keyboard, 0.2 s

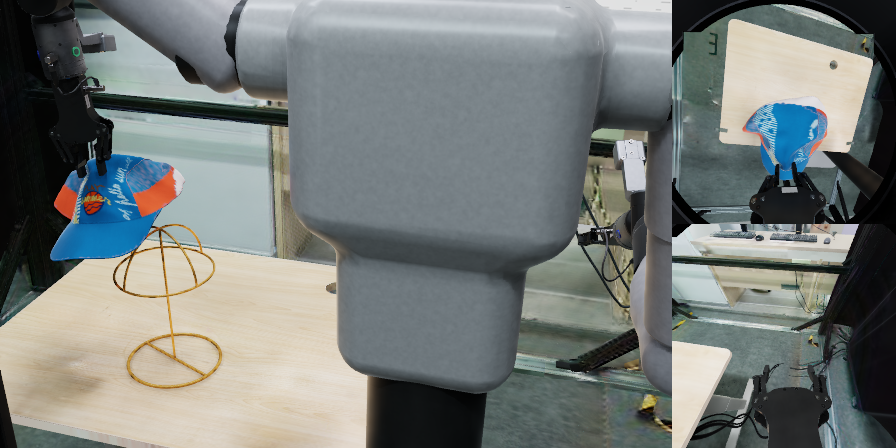R 470 601 1201, 11 57 81, 99 0 -14, 70. L -362 419 1085, 12 99 -2, 99 -12 -10, 22. Camera 781, 0 43 90, 100 0 0

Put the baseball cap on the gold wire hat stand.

L> d19 r1 s1 e2 x10
